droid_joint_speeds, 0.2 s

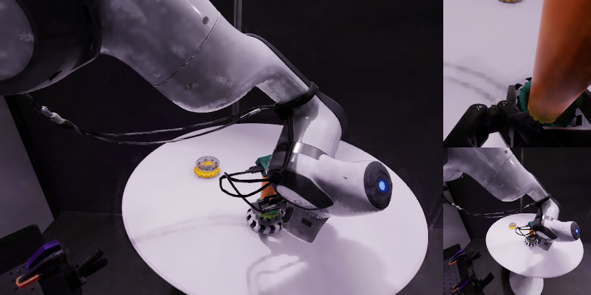R joints -31 48 2 -89 51 113 49, 643 -171 63, 23 71 -66, 95 -32 -2, 65. Camera 186 -479 525, 61 63 -48, 72 -70 0

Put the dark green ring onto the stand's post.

[0.00, -0.01, 0.00, 0.00, -0.01, 0.00, 0.00, 0.00]
